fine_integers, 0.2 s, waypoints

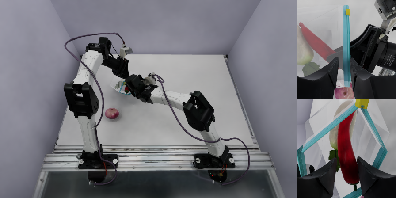R 414 150 111, 80 22 -56, -40 -49 -77, 40. L 421 155 182, 11 -72 -68, -71 -53 45, 22. Camera -117 43 856, 50 0 -86, -1 -100 0
41428,14954,11118,-20824,10363,-9214,3989,42134,15550,18193,22112,-8774,5201,2189

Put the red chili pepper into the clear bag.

41194,15636,11920,-20616,10237,-8893,4087,42493,15449,18485,22075,-8920,5465,1662
